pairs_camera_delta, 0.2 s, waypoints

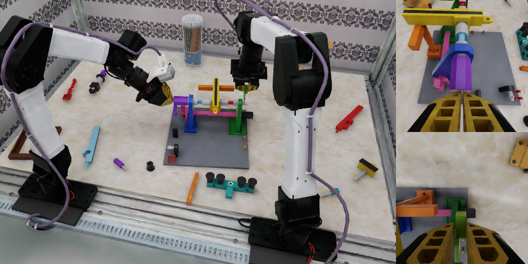R 144 -133 1025, 1 51 86, 100 5 -4, 11. L -84 -94 997, 77 50 40, -6 69 -73, 0. Camera 755, -1 -71 -70

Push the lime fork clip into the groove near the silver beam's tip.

R: grip=-11 | L: position x=+2 y=-5 z=-1 rotation rx=+0.9 ry=+0.6 rz=-0.4
